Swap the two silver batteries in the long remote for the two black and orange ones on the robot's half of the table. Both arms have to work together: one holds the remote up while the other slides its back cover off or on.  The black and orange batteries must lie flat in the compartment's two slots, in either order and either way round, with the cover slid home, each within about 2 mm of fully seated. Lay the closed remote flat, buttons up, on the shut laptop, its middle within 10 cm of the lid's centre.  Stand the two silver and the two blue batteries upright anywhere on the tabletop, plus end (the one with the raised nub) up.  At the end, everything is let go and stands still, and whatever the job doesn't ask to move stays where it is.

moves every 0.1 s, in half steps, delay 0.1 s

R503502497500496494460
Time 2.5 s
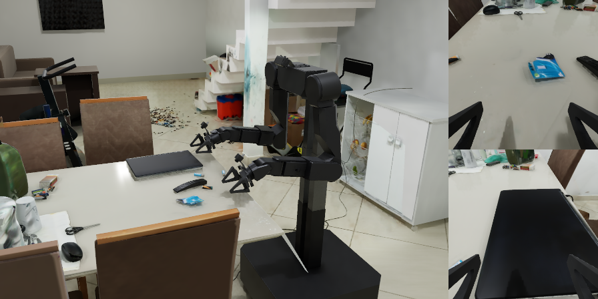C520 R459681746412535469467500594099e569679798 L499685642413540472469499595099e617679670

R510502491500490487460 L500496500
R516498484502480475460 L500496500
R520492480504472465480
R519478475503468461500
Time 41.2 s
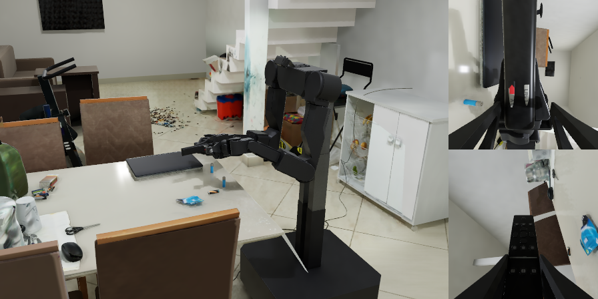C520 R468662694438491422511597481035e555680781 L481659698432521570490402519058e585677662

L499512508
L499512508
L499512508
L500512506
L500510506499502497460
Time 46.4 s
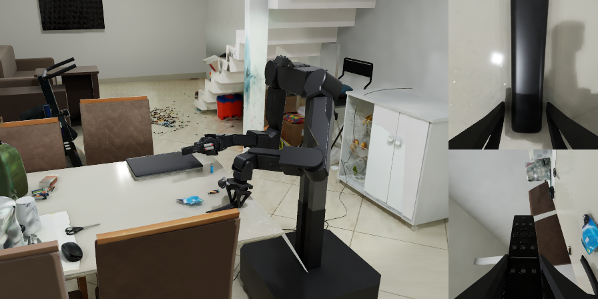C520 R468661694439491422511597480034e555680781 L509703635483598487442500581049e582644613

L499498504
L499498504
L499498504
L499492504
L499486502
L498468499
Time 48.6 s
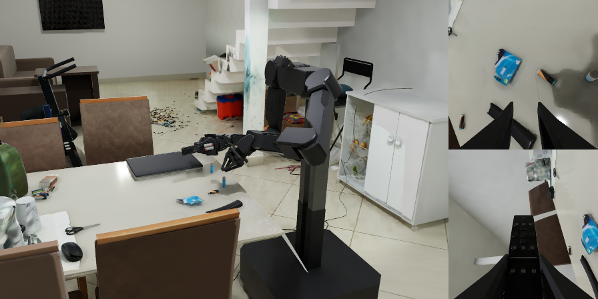C520 R468661694439491422511597480034e555680781 L496673661430571496547550572028e573619602

L484460534474558520500e500468489
L484464533474556518500
L476456525471554522500
L477460530472556520500
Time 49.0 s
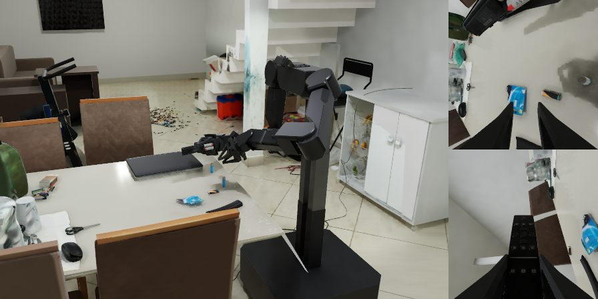C520 R468661694439491422511597480034e555680781 L493666671423561517563569535028e571613601

L477468528472556520500
L474468525472554520500
L474466531472554520500
L473466535472556520500e467464509
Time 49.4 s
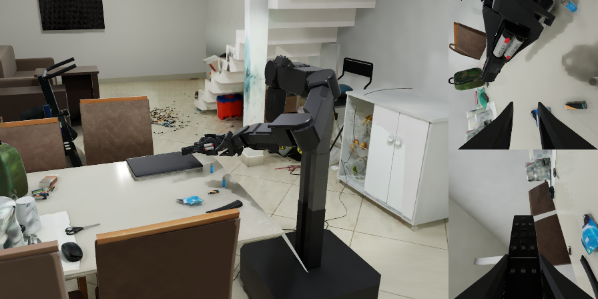C520 R468661694439491422511597480034e555680781 L490659679427556539558581493028e566604601

L475468534472556520500e466466513
L472470530475548517500
L470466530477544517500
L474482527482534515500
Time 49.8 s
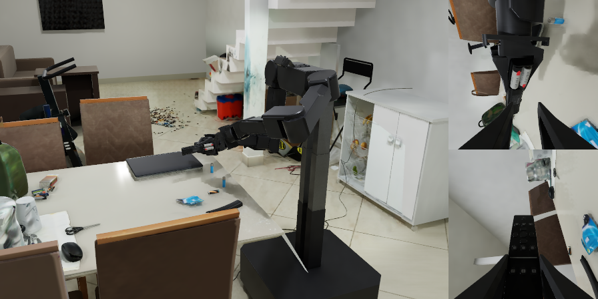C520 R468661694439491422511597480035e555680781 L487653688439555556537583458028e559597604

L480500520487520506500
L484514516493508502500
L485512514
L487512506
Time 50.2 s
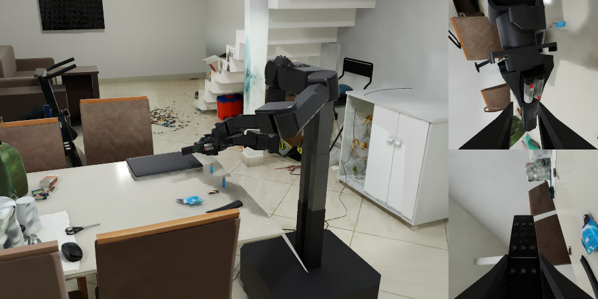C520 R468661694439491422511597480035e555680781 L484653694444557561526581448028e553595607

L493512502
L494508498
L498508495
L498508495
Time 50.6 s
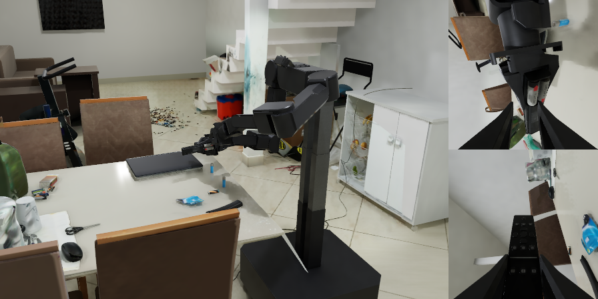C520 R468661694439491422511597480035e555680781 L483653695444556560525581448028e551595608

L498508495
L499508496
L499506496
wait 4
L502506501
L501510503
L499520508
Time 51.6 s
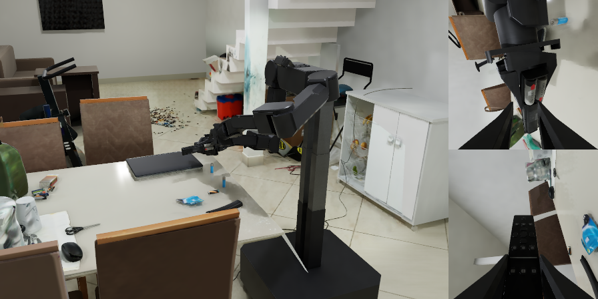C520 R468661694439491422511597480035e555680781 L482654694443557560526581447028e551595609

L497526514
L496526518
L494522517
L492516516
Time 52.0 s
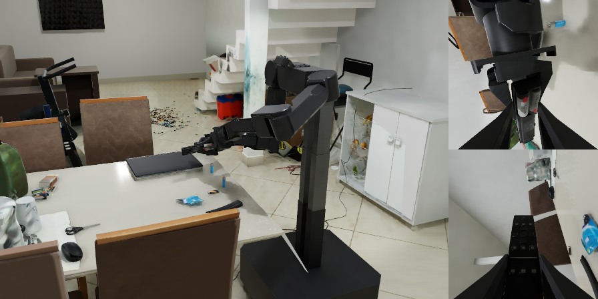C520 R468661694439491422511597480035e555680781 L482658697444557560526581447028e549598610

L492512516
L495510513
R503498497 L498508512
R504496495 L501504509
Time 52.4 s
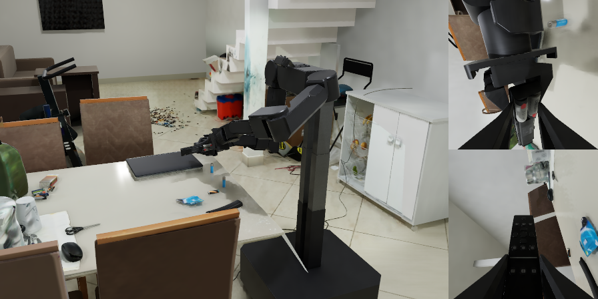C520 R467662695437492423511597480035e556680781 L480660698443557559526581447028e547600612

R506496496 L502502507
R506496496 L502502507
R504496495 L502502507
R504494495 L502502507500502500472
R504496495 L502502507498502499472
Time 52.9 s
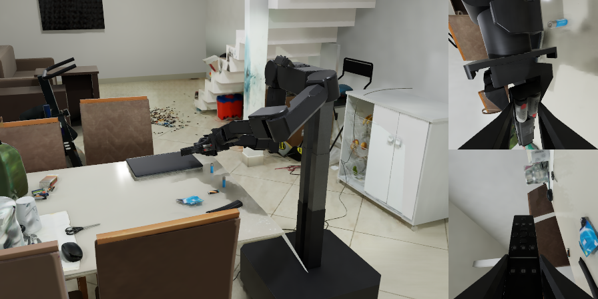C520 R467662695437492423512597481035e556680781 L480660698443557559526581447026e547600612

R506494496 L502504507499502497478
R504492495 L504502506501502498488
R504492495 L502500505500502500488
R504492495 L501502503500502500488
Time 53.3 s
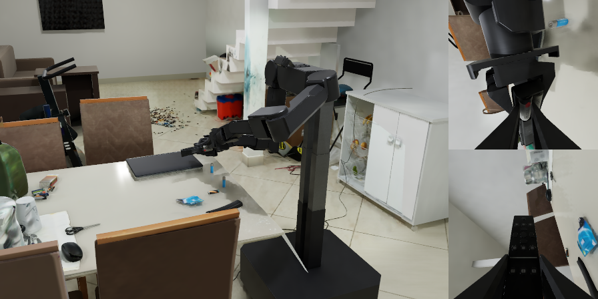C520 R467663695437493422512598481035e556680782 L480660699443557559525581447013e547600612

R504492495 L502498501
R503492497 L503498497
R504492495 L508490484
R503492497 L513480471
R501494496 L517468457
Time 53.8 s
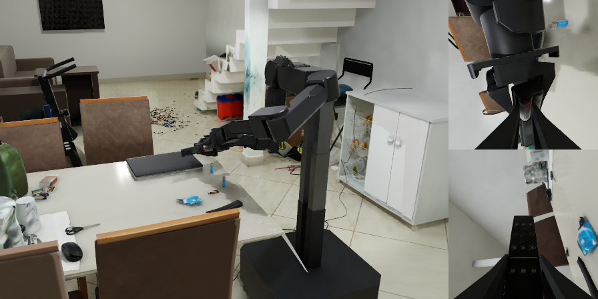C520 R468663695438492422512598481035e556680782 L480660698444557560526581448013e548599611

R497496503 L520464450
R489504513 L516466450
R483514517504506499490 L510470455
R486516514505504498490 L504472476
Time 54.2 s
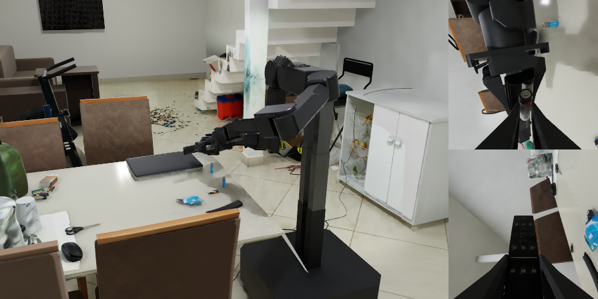C520 R470660693440489421510597479035e556680780 L484657691445558560527581447013e553597607

R491516507 L504474495
R493514508 L503478499
R494510504 L501480496
R497506503 L499480496
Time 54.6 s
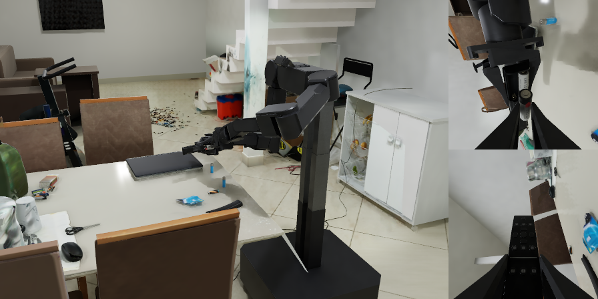C520 R469660694439490422511597480035e556680781 L484656690445558560526581447013e555595606

R498504499 L499484496
L499490496
L501494498
hold
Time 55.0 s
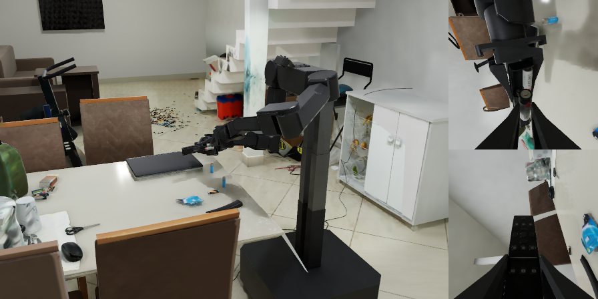C520 R469661694438491422511597480035e556680781 L485655689444557560526581447013e555594606

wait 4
L501504498506496496490
L504510495511490493490
L512528485526480486490
L519544481542470479490
